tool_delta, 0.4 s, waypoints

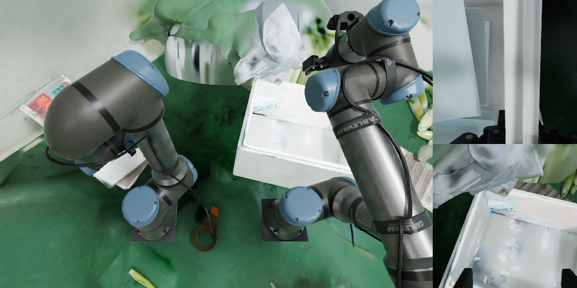R 330 533 561, 1 88 47, 100 -1 1, 88. L -396 975 506, 0 100 0, 72 0 -69, 25. Camera 1204, 0 87 49, 100 0 0

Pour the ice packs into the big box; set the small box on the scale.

R496506498 L500500488495500500476
